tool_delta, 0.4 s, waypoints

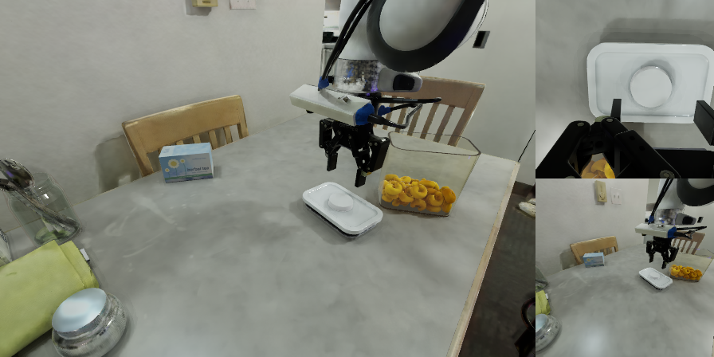R 149 271 446, 0 100 0, -55 0 83, 70. Camera 376, -1 53 85, 100 2 0

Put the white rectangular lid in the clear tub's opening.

R500501571500500502501
